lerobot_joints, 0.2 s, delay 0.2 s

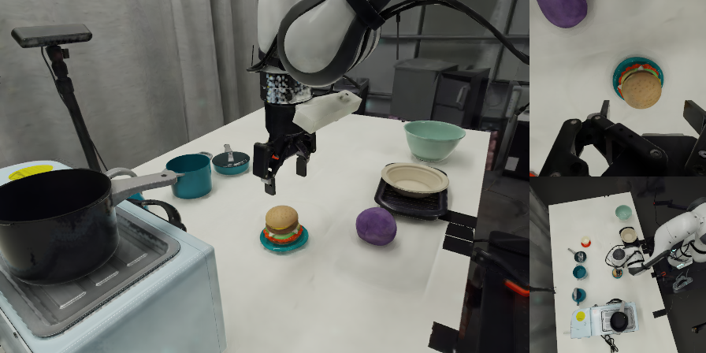R joints -3 11 4 -126 -3 139 14, 554 8 129, 1 -2 -100, 18 98 -2, 88. Camera 275 499 441, 49 -74 -46, -84 -54 -4
{"j1.pos": -3.0, "j2.pos": 11.3, "j3.pos": 4.2, "j4.pos": -126.4, "j5.pos": -2.6, "j6.pos": 138.8, "j7.pos": 14.0, "grip.pos": 100}

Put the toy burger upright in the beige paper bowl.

{"j1.pos": -3.1, "j2.pos": 13.3, "j3.pos": 4.4, "j4.pos": -123.8, "j5.pos": -1.1, "j6.pos": 137.7, "j7.pos": 13.3, "grip.pos": 100}
